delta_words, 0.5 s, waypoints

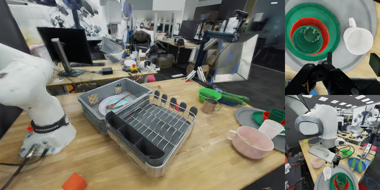R 712 336 432, -2 100 -4, -77 -4 -63, 66. Camera 520, 1 55 83, 100 -2 0

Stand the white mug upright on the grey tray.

R left 5 near 5 tipnear 1 ccw 1 tipleft 2 open 22
